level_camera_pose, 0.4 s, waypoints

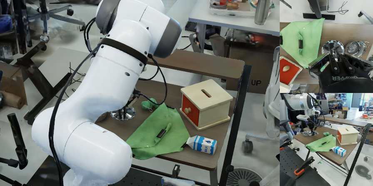R -66 1059 1341, -1 100 -1, -95 0 31, 17. Camera 1129, 0 59 81, 100 0 0
R484765585499600499405500531017

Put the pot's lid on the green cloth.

R499765574500600500414500552000
